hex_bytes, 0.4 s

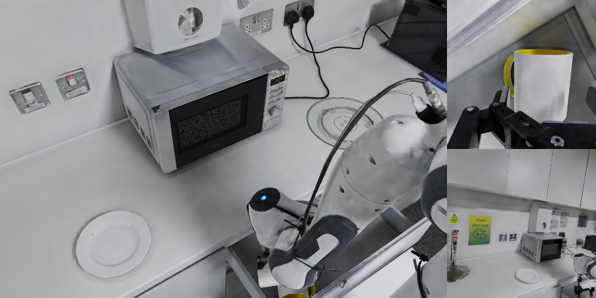R 182 972 431, 28 96 -8, -96 28 -3, 88. Camera 869, 0 73 68, 100 0 0

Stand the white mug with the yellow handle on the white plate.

7FB815973806817801003
